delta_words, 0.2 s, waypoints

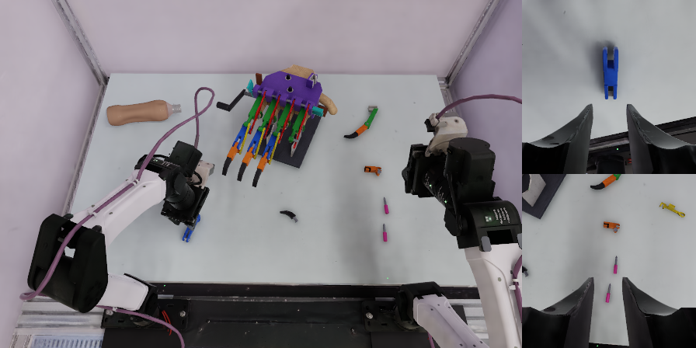R 308 691 411, -6 55 83, 100 0 7, 28. L -201 892 390, 7 98 17, 93 0 -37, 33. Camera 958, -1 86 51, 100 1 0

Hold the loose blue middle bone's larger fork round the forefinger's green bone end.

R right 0 tipaway 0 open 1 L right 5 down 20 away 7 tipaway 1 open 1
